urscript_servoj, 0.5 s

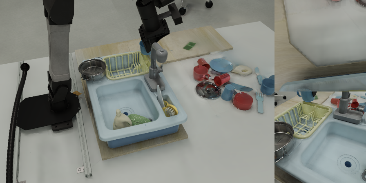R joints 10 101 90 -60 1 18, 354 73 146, 32 4 -95, -14 -99 -9, 3. Camera 81 -704 701, 21 70 -68, 96 -29 0
servoj([0.1737, 1.7575, 1.5636, -1.0460, 0.0176, 0.3207])
rq_move(244)

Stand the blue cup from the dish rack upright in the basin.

servoj([0.1784, 1.7569, 1.7376, -1.2211, 0.0205, 0.3246])
rq_move(255)
